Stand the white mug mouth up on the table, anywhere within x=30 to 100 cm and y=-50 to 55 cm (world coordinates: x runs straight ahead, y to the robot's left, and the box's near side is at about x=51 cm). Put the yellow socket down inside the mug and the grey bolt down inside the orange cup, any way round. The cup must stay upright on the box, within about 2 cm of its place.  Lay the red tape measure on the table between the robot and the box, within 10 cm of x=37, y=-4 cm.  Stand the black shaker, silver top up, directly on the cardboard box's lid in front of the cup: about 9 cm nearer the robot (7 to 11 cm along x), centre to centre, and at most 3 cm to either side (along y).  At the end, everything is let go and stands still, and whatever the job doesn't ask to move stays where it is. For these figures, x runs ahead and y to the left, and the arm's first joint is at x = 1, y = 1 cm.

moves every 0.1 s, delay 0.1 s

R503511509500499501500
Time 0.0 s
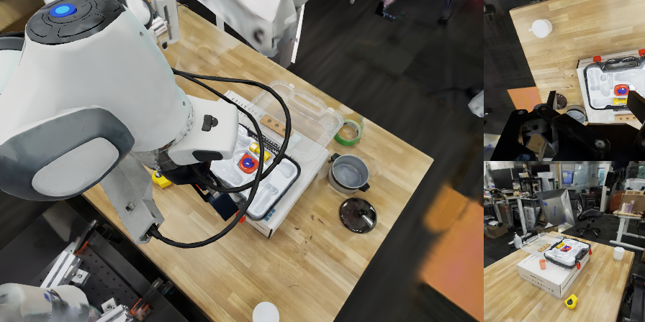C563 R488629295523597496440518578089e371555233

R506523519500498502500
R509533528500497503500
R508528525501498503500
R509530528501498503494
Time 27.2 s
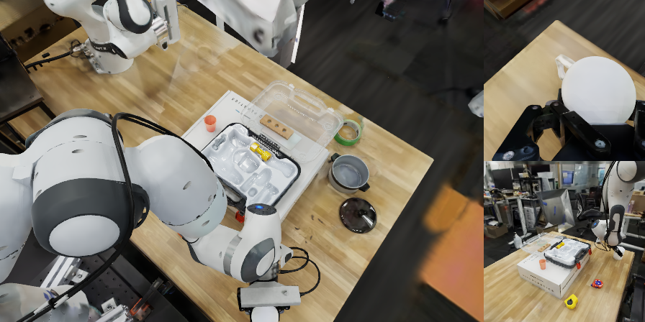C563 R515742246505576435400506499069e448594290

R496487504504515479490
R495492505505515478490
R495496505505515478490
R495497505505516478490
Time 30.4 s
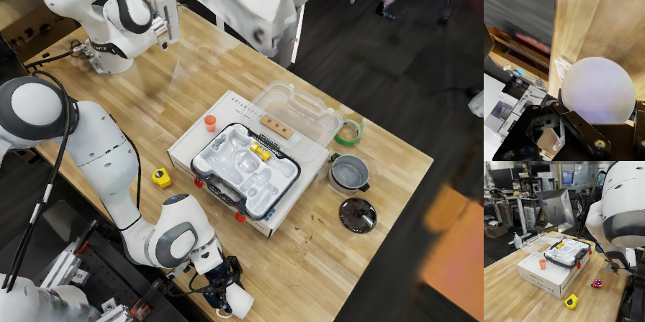C563 R496743258542566437547544577069e401619330

R518509505503500491490
R517507505502499493490
R517504505501497495490
R517503505501497496490
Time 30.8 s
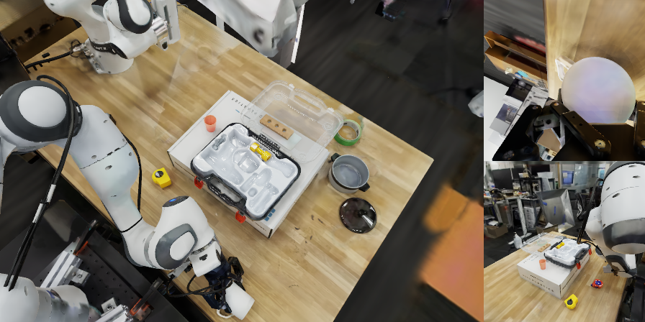C563 R496745258543565437551540576069e401622330

R516502505501497497490
R516502505501497497490
R514502504500497498490
R510501502499497499490
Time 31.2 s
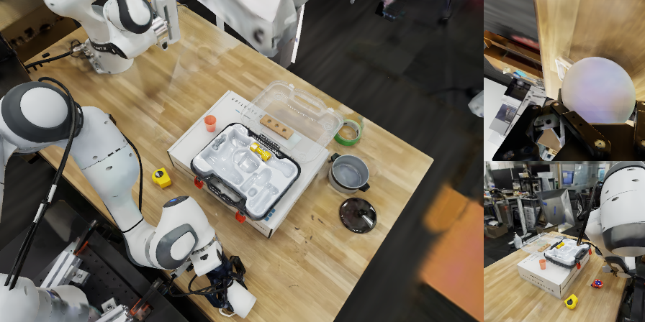C563 R498746259545565438552537577069e401624330

R507500500
R503499500
hold
hold
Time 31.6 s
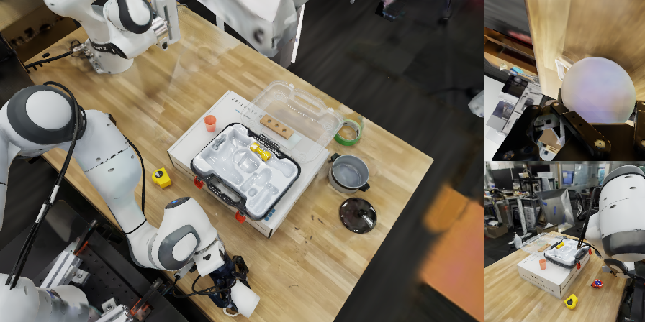C563 R501747259547564439550538578069e401627331

R499498501
R499498500
R499498500
R499498500
R499498500
R499498500
R498499500
R498499500
R498499500
R498499500
R498499500
R498499500
R498499499
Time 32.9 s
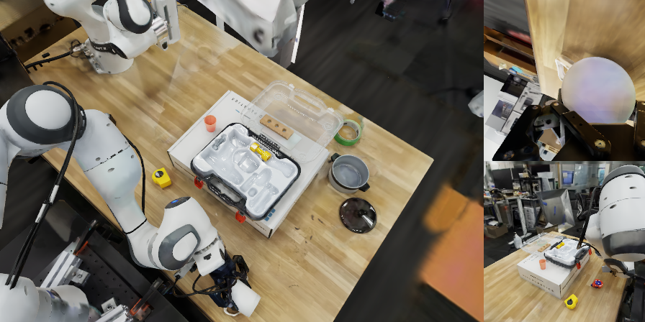C563 R501746259547564439550538578069e401627331

R498500499
hold
hold
hold
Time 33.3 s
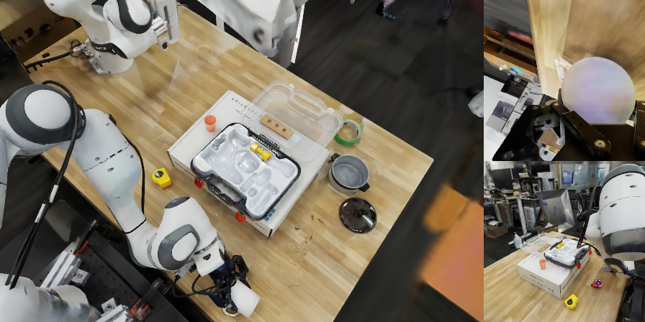C563 R501746259547564439550538578069e401626331

hold
R500500500500500500521
R500500500500500500521
R500500500500500500521
R500500500500500500514
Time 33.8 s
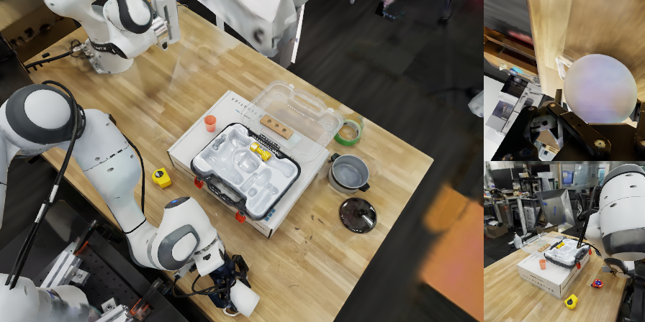C563 R501746259547564439550538578079e401626331

R500500500500500500505
hold
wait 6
R498499502504503506500
R497497504508506512500
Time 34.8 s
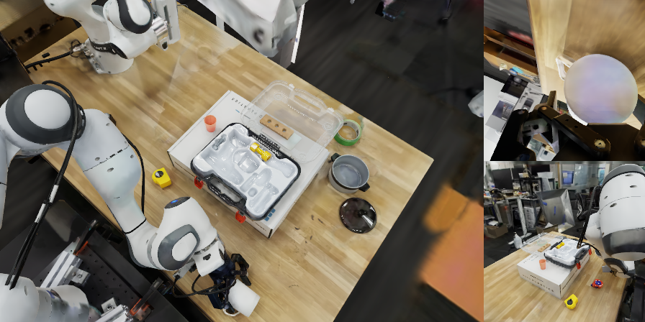C563 R501746259547564439550538578089e402625330

R496497504512509517500
R496497504515512521500
R497498505517513523500
R499499508518512524500
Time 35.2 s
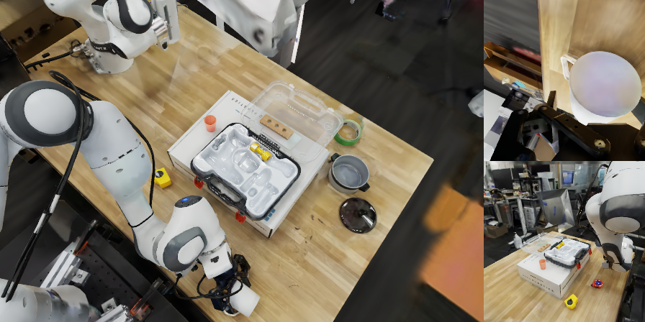C563 R499745258533573441550539577089e413612324

R501500511519511523500
R502500512518511522500
R502500511517510521500
R503500510516510521500
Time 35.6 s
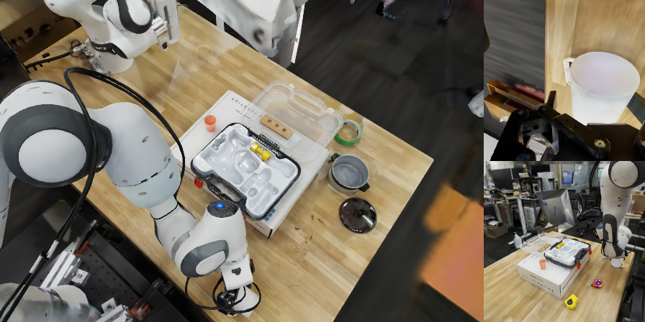C563 R499745258508587451551538577089e433594305

R503501509515510521500
R502503508515510521500
R502505508515511520500
R501507508515511520500
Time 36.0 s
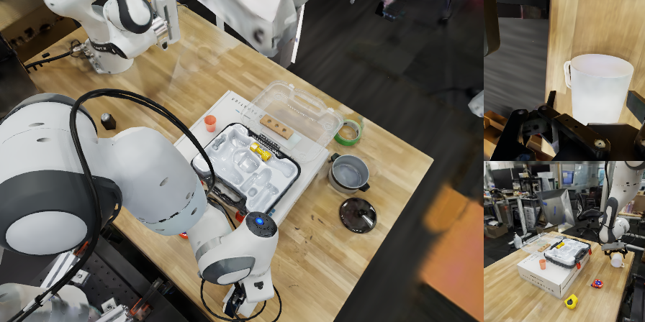C563 R499743258485592465550538578089e443586287

R501509507514511521500
R501510507514511521500
R502513507514511521500
R502517507514511521500
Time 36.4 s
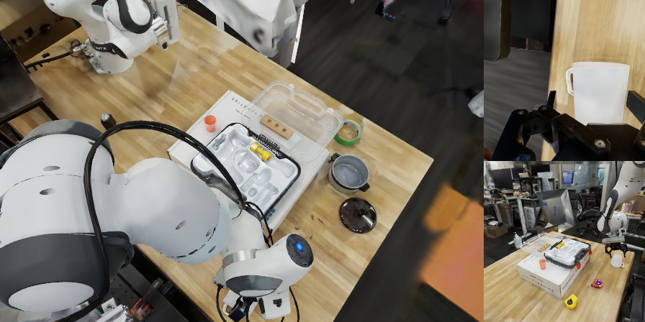C563 R498741259463591481550537578089e450587275

R502520506513511521500
R503522506513511522500
R504522506509508516500
R505521506506506510500
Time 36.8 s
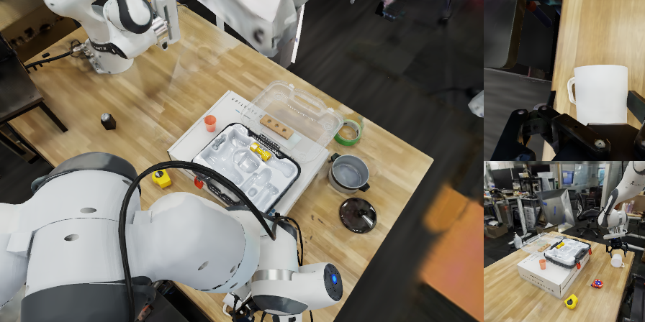C563 R497741259444583497550536579089e456593267

R504520507502504505500
R502516508501502504500
R501514508500502503500
R501513506500502503500
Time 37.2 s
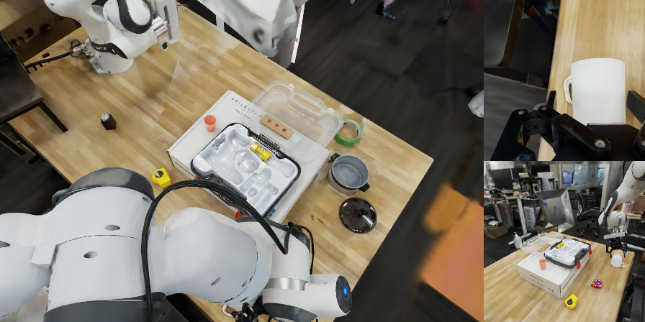C563 R498743259440580501550536579089e460598265

R501513503499502502500
R500510501
R500506500
hold
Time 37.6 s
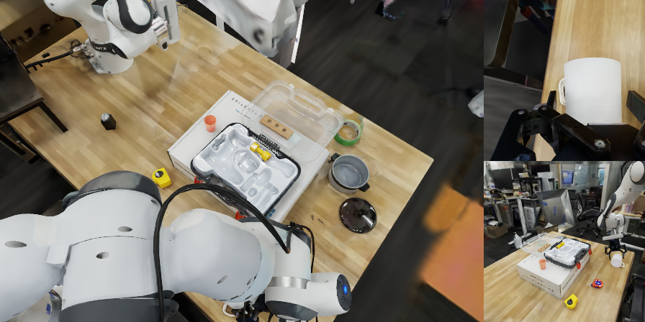C563 R498746260439579501549537579089e461601265

R501497500
R501496500
R500496500
R498497500
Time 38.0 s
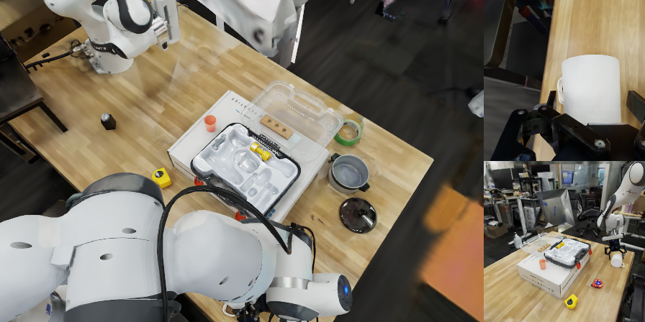C563 R498747260439579502550537578089e462602265

R498497500
R498497500
R498497500
R498497500
R498498500
R497498500
R497499500
R497499499
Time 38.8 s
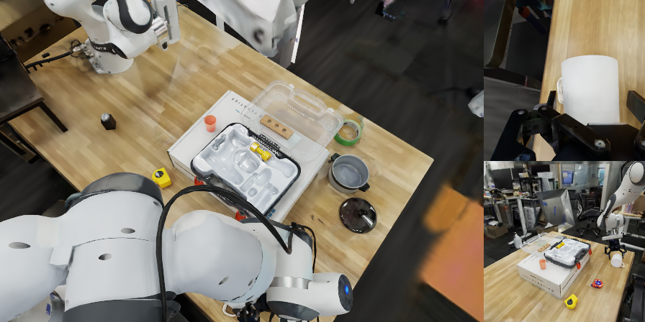C563 R499746261439579502550537578089e461601265

hold
hold
hold
hold
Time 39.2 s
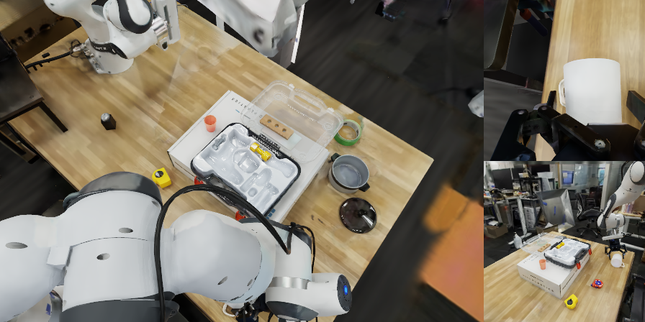C563 R498746261438579502550537578089e461601265

R501501499
R501502499500500499460
R501502499500500499460
R502502499500500499460
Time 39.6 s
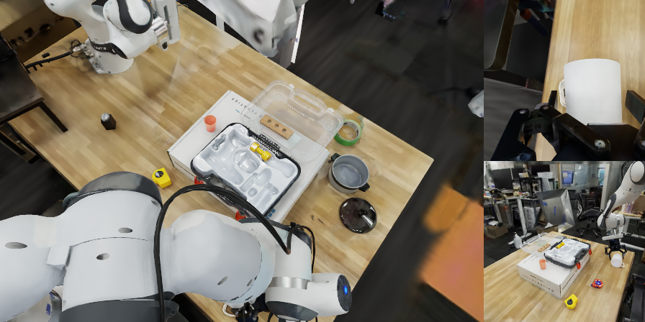C563 R498746261438579502550538578082e461601265

R502501499500500499460
R502501499500500499460
R502501500500500499460
R501501500500500499460
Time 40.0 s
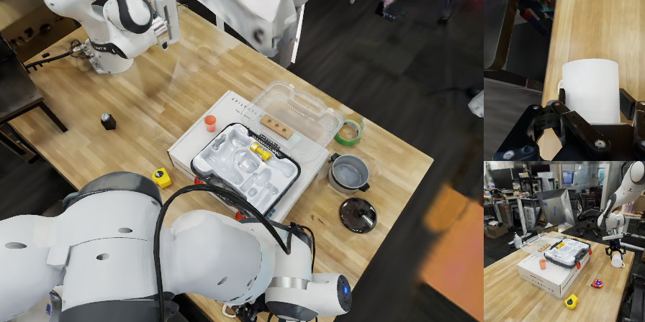C563 R498746261439579502551537578067e461601265

R501502500
hold
hold
hold
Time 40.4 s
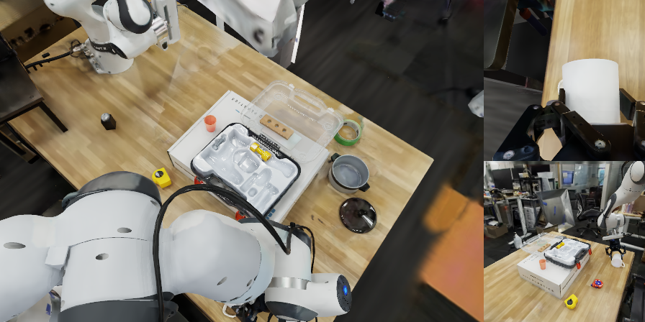C563 R498746260439579502551537578067e461600265

R501493500494505501490
R501484499487510502490
R502481499481514503490
R501479498478515504490
R500479498477516505490
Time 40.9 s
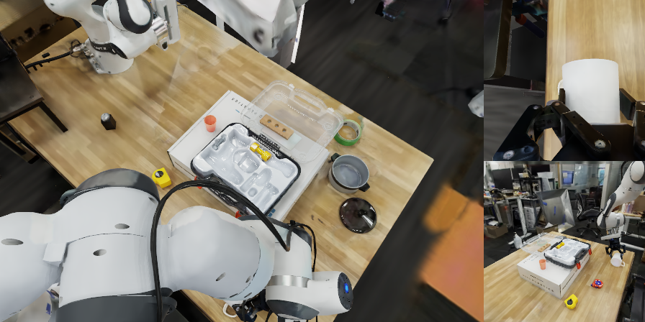C563 R499744260440580500559544567067e460600266

R500482497476516505490
R502484495475516505490
R502486494475516506490
R503489494475515506490
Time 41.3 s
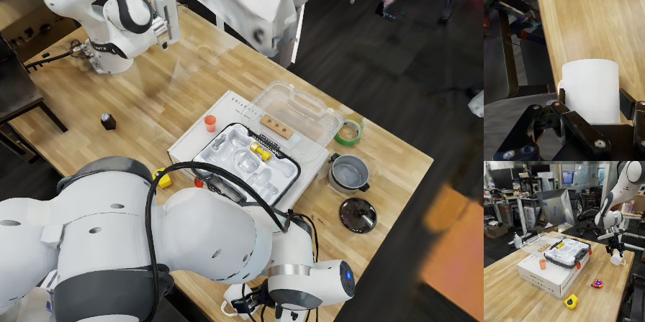C563 R499740260438578494569557545067e459599271

R505492493474515506490
R505494493474515505490
R506496493473514505490
R506496493473514505490
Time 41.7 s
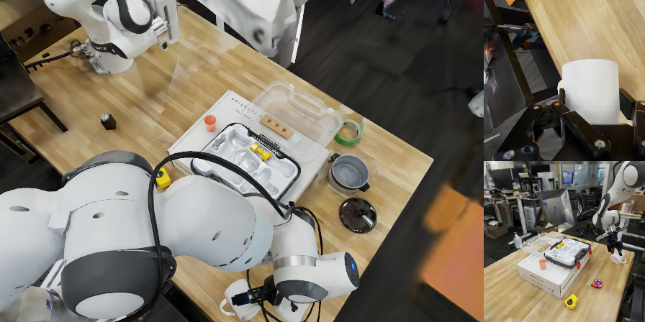C563 R499738260435575488573566518067e459602275

R506496493473514504490
R506496493473514504490
R506495494473513503490
R507495494473513503490
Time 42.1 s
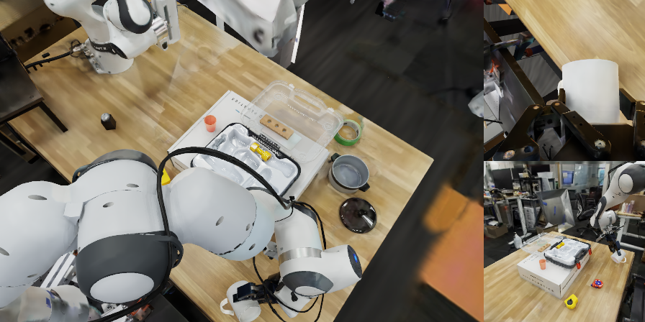C563 R500738258433571482574567489067e459607279

R507496495473513502490
R507496496473513502490
R507497496473513501490
R507497497472512501490
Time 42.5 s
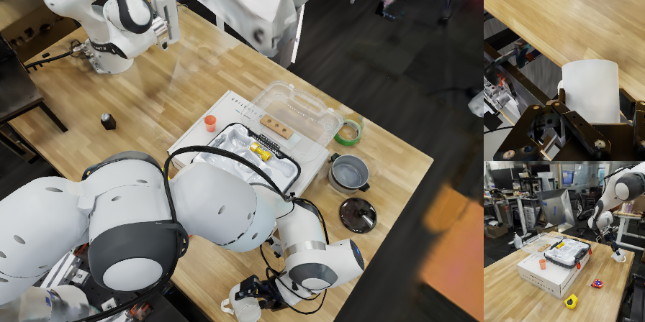C563 R501738257430567475571560462067e460612282

R507498498472512501490
R506498499472512501490
R506499499473511500490
R506500499473511500490
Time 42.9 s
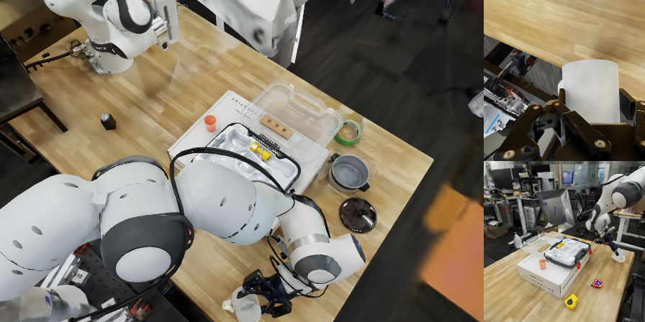C563 R502738256428562469565545439067e460618284

R506501500473512500490
R506503501473512499490
R506506502473512499490
R505509504477509499490
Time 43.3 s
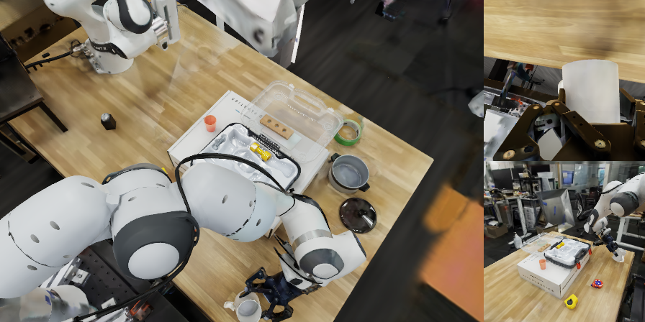C563 R503739254426556463557524422067e461626285

R504510505482506500490
R503510506487504501490
R502508506489503501490
R502507506490503501490
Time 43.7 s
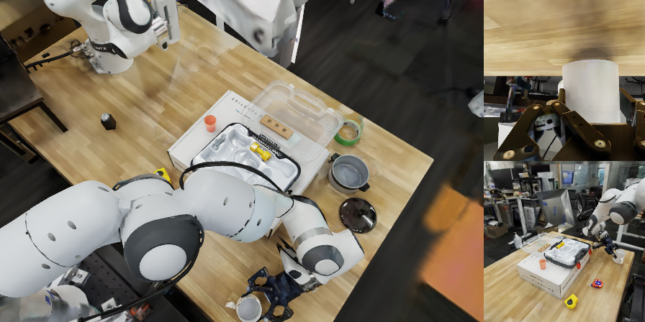C563 R504742253425552459552508415067e461634285

R501507507491504501490
R501504507493503502490
R501502506496502503490
R501500506498501503490
